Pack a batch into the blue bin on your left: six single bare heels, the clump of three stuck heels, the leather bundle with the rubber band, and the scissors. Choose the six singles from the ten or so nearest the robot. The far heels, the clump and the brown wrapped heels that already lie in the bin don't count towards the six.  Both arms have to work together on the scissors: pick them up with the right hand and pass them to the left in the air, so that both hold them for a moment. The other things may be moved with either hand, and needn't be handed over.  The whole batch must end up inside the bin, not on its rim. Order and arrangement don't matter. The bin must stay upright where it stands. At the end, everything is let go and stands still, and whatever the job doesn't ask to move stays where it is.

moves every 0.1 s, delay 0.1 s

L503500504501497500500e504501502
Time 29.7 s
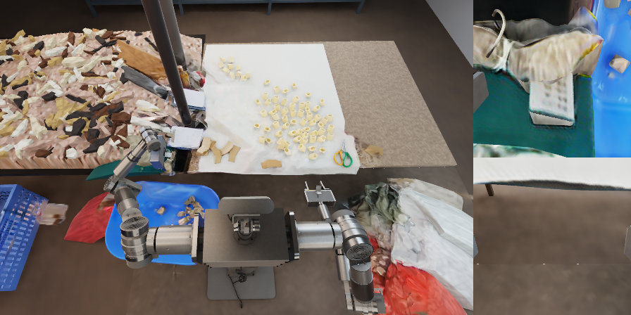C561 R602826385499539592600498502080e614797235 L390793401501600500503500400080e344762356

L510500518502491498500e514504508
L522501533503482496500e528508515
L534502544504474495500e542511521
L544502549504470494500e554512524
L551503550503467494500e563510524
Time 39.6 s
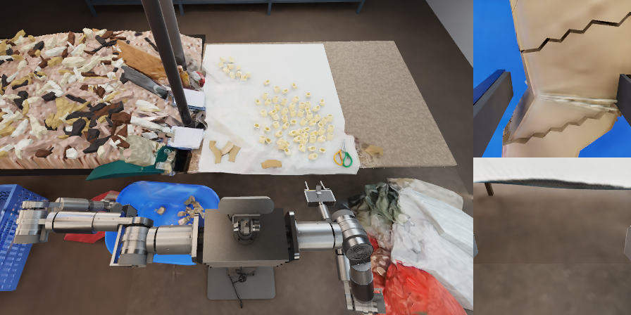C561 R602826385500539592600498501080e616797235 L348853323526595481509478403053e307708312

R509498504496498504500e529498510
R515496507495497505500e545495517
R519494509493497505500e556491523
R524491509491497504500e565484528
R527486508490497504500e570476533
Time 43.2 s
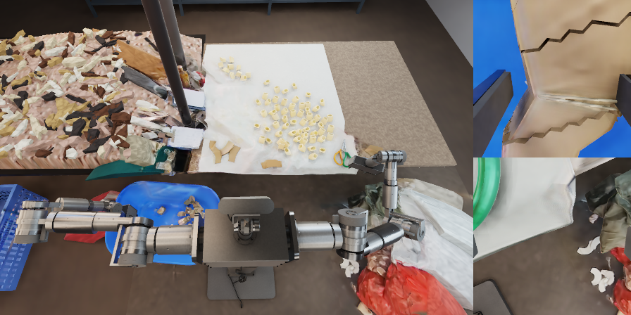C561 R662811400511597523593498463080e668776315 L348853323526595481509478403052e307708312

R466484531491491505500e474494563
R469480527492491504500e477489555
R473480521494493503500e480487544
R480482516496495501500e485488532
R488488510497497501500e491492520
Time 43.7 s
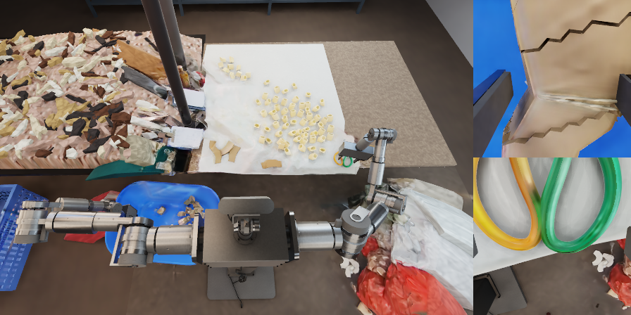C561 R648804411502600507597500476080e656774341 L348853323526595481509478403052e307708312

R495495504e496496508
R498499501
hold
hold
hold
R502504500500501500462 L500506500
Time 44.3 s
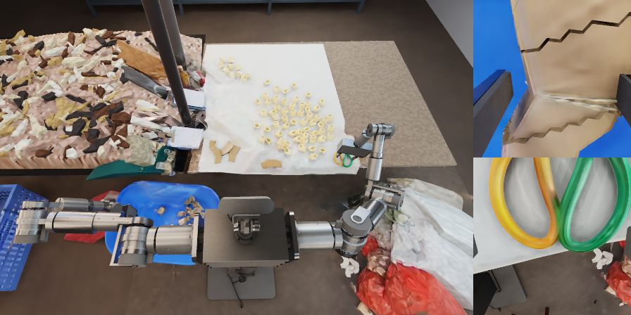C561 R646802413501600506597500478080e654772346 L348853323526595481509478403052e307708312

R504508500500503500462 L500512500
R505510499500504500481 L501515499
R504510499500504500500 L501515500
R503506499 L501509500e501508506
R501509499 L501506500e502504506
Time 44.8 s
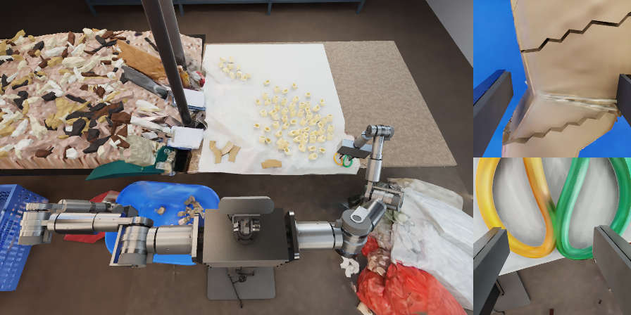C561 R647805413501600506596500473045e654774344 L348859324525595482508479403052e306714312

R500512500 L499508494
R500515500 L500508496
R501515500 L501508499
R501515500 L501508500
R500510500 L501505500
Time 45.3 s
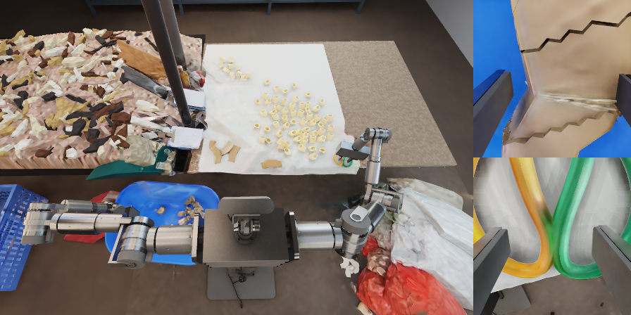C561 R648811413501600506596500473044e654776342 L348862323525595481508479403052e306717313

R500508499 L500505499
R500508500 L500507500
R500505500500500500460 L501505500500499500523
R500501500500500500460 L501501500500499500523
R500500500500500500476 L500500499500500500516
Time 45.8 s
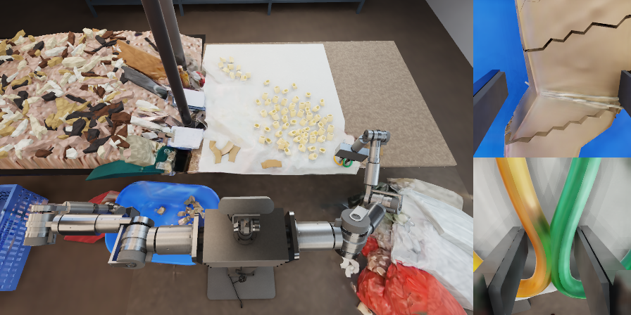C561 R648815413501600506596500472024e654777341 L348865323525595481509479403066e306720312

R500500500500500500478
R500500500500500500478
R500500500500500500478
R500488500 L498488502
R500476500 L495477504
R500468501 L495475503
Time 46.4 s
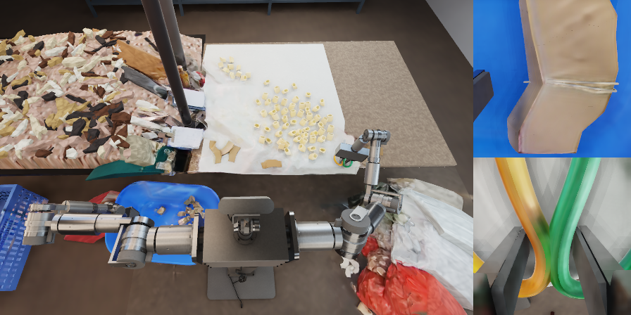C561 R647813412501600505596500472023e654776342 L347862323526595481509478403074e307717313

R500463502 L497478502e508472512
R500461503 L498479501e509473512
R500461503 L497480497
R501477502 L498488499
R501492502 L498496501
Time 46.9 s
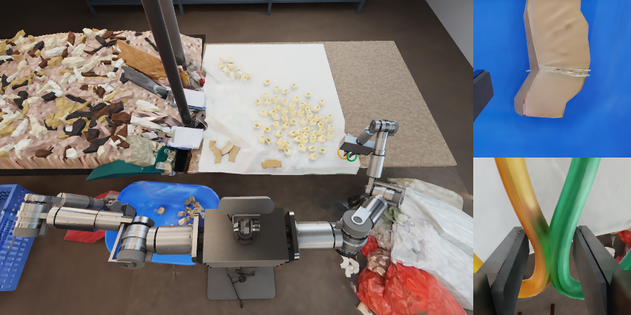C561 R647795413501600506596500473023e654769348 L346851323525595481509478403074e310704317

Re496502502
Re496502502
hold
hold
hold
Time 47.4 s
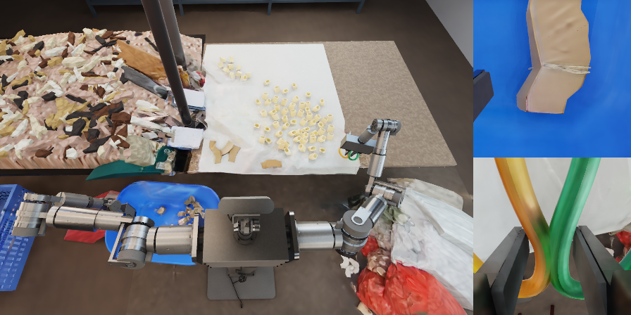C561 R648794413501600506596500473023e653768350 L346851324525595481509479403074e310703317

hold
R494501503500499501490e496501503
R478501511501494504490e488503510
R455502521503488509490e476507518
R431502530504482515490e463509525
R409501533505477519490e451510530
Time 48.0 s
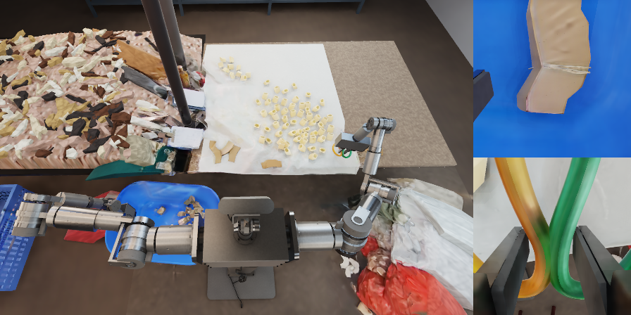C561 R635794419492599508598509484023e646770354 L346851324525595481509479403074e310703317

R391497532506474522490e440510531
R375493527507471525490e430509530
R363487519507469528490e422507527
R355480507507468530490e417504522
R353473495507468531490e414501515
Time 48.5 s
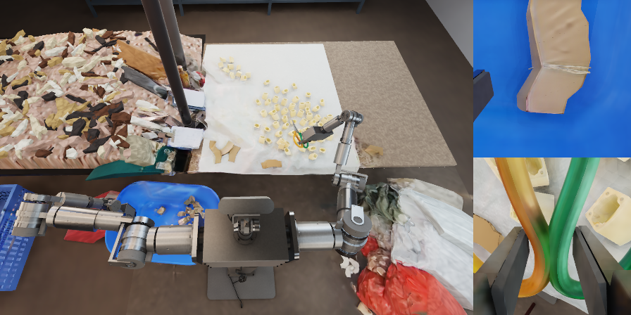C561 R575790431447585503580548536023e614774367 L346851324525595481509479403074e310703317

R356467483507470531490e413498507
R363462471506472531490e415496500
R374459462505474530490e421493493
R389459457503477528490e429491489
R407461456502481524490e439491486
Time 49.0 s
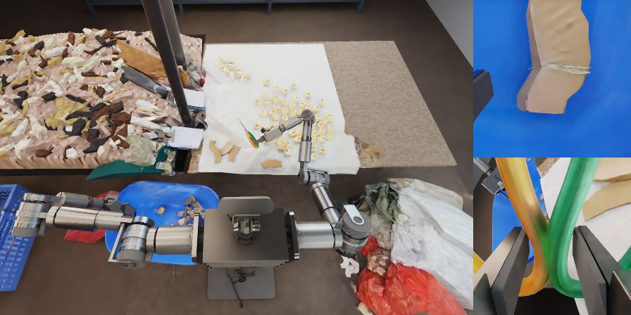C561 R508772419415547475518570569023e574773368 L346851324525595481509479403074e310703317

R427466460501485520490e451491486
R448473468501489515490e465492488
R470484480500493509490e479495493
R488494492500497503490e492498497
R497498498
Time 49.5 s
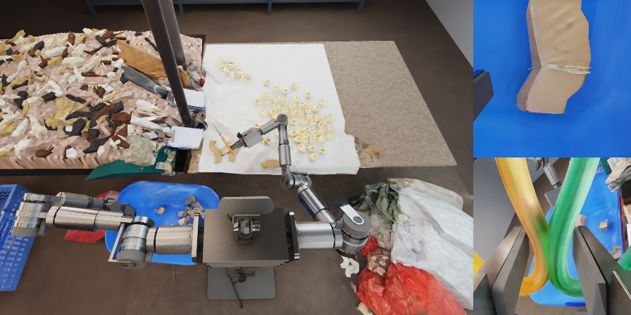C561 R480759403413523457484569571023e554770363 L346851324525595481509479403074e310703317

hold
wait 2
L504501501e500502500
L515503503501498497500e497508497
L530506508502496492500e494517494
L545509514503494488500e492527491
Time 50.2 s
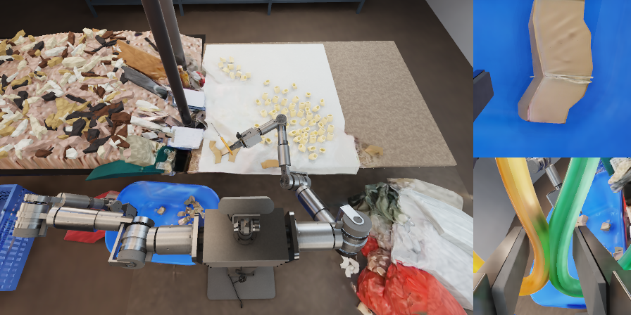C561 R479759402413523456483569570023e554770362 L350852325528594483510479403074e309706316

L558510519504492485500e491536488
L571507524505490482500e491545485
L582502529505488479500e493552484
L591494539506487476500e497559484
L595485543506486474500e502565483
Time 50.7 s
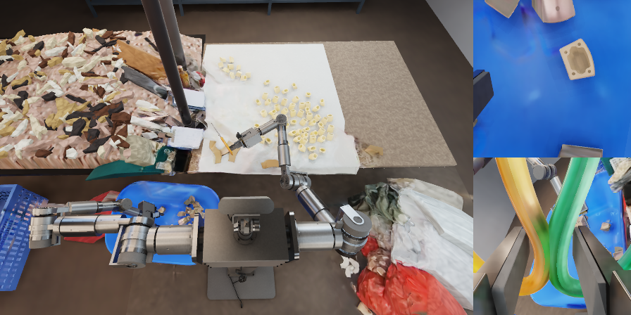C561 R479759402413523456483569570023e554770362 L384854338558582498522482404074e306727309

L597476542505485473500e507570483
L598463548505484471500e514573484
L595451552505484469500e522575486
L588440554504484468500e530575488
L579430555503484468500e537573491
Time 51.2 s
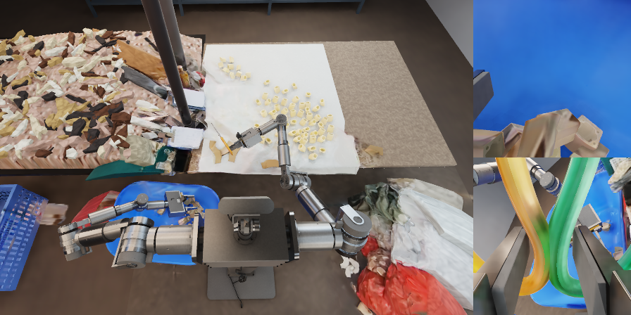C561 R479759402413523456483569570023e554770362 L432836363587543525538476411074e313762302

L569422554502485468500e545570494
L559417552501486468500e551566496
L548414549501487468500e556561499
L536414545500488468500e560554501
L525417541498489470500e561546502
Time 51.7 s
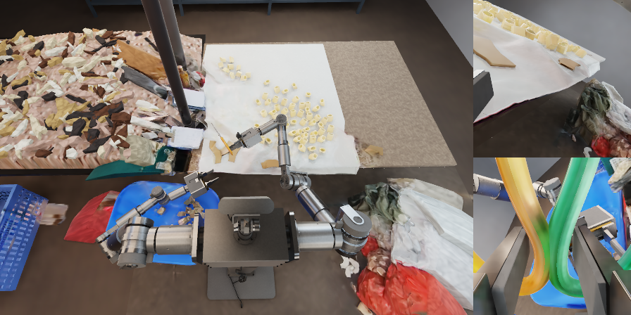C561 R479759402413523456483569570023e554770362 L462796390586491549541455420074e336794300

L517421536498490472500e561539504
L510426531498492473500e560532505
L503435527498494476500e556525505
L499444522498495479500e551519505
L497452517498496482500e544514505
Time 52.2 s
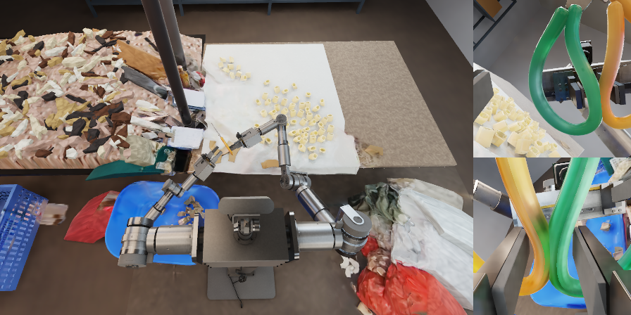C561 R479759402413523456483569570023e554770362 L467760407565457562527436428074e364812302

L496463513498497485500e536509504
L496474510499498489500e526506503
L498485506500499494500e515503502
L499494502e506501501
hold
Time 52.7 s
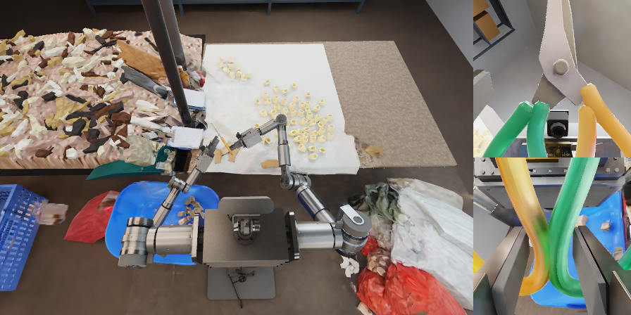C561 R479759402413523456483569570023e554770362 L465746412553447566517431430074e379816304

hold
hold
hold
L502496505500500500476
L503492509500500500476
L504490510500500500490
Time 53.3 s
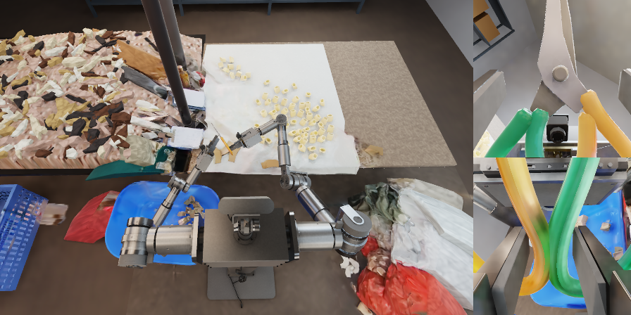C561 R479759402413523456483569570023e554770362 L465745413553446566518431430057e379816305

L504491510
Re508505502 L504492509
Re510505503 L502494506
R502504501 L501497502500500500460
L500500500500500500460
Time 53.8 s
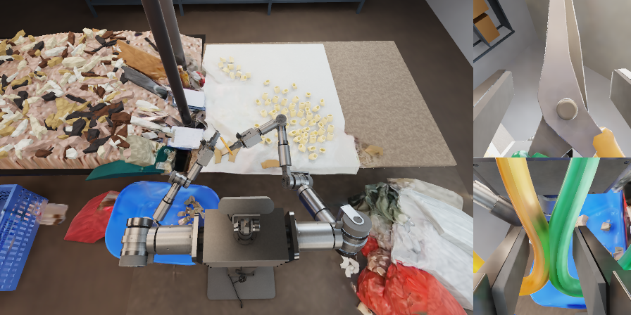C561 R479759402413524456483569571023e555771363 L467741418553447566518431430042e380815311

L500500500500500500468
L500500500500500500473
L500500500500500500473
L500501500500500500473
hold
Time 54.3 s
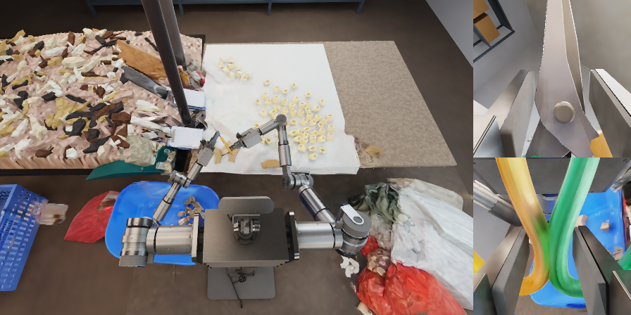C561 R479759402413523456483569571023e556771363 L467741418553447566518431430028e380814311

hold
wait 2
R500500500500500500515
R500500500500500500515
R500500500500500500509
hold
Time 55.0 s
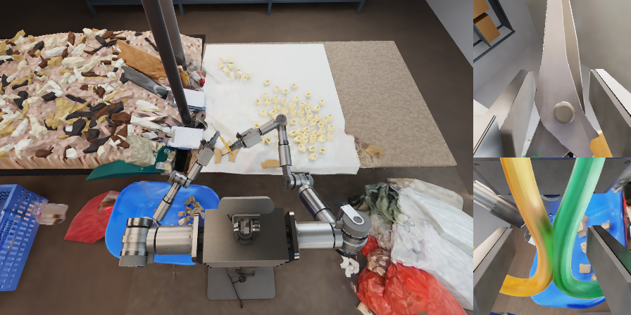C561 R479759402413523456483569571038e556771363 L467741418553447566518431430028e380814311

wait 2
R503493501 L494495497
R505486503 L488490494
R507479504500500500523 L482487491
R510476505500500500523 L478485489
R506485504501500501507 L486491493
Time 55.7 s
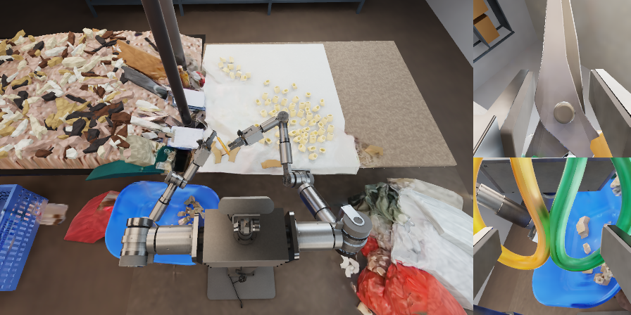C561 R481753403413523456483569570057e557768365 L462737415553446566517431430028e376813311

R502495502e506500503 L496498498
Re505502501
R501502501
hold
hold
